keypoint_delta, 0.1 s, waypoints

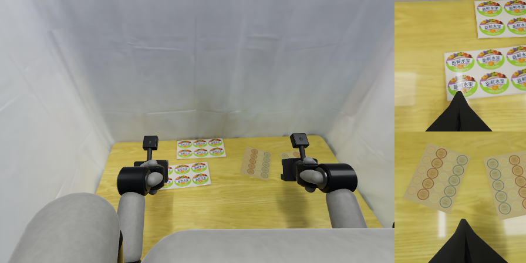R 303 567 385, 0 77 64, 100 0 0, 0. L -147 569 383, 0 76 65, 100 0 1, 0. Base. Camera 703, -1 71 70, 100 1 0

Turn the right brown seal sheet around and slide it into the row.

R499502499502498502502498502 L500501500500500500500500500 B505501500
